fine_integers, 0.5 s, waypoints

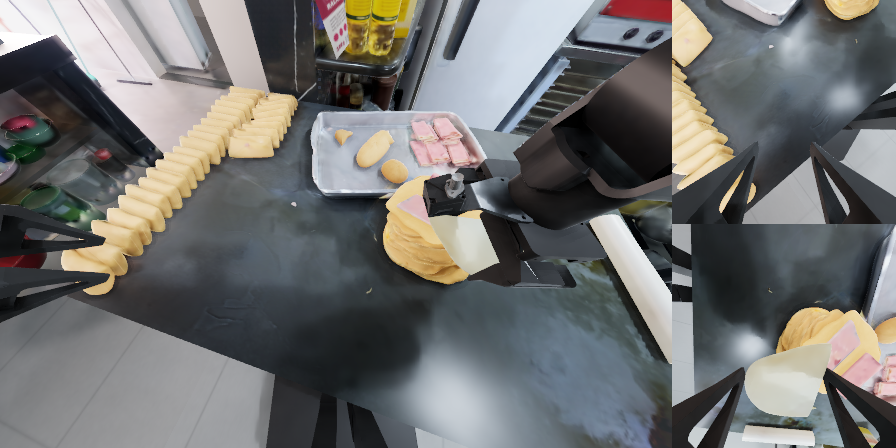R 320 -146 172, 2 10 -99, 100 0 2, 88. L 301 338 163, 34 -46 -82, -82 -58 -1, 59. Base. Camera 218 25 395, 50 0 -87, 0 -100 0
32020,-14550,17244,-21755,-21823,-1372,8816,30139,33817,16262,24519,-12768,7800,5903,0,0,0

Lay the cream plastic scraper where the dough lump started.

24129,-27595,7482,-17093,-25702,-1398,7824,30165,33846,16259,24532,-12756,7799,5902,0,0,-17
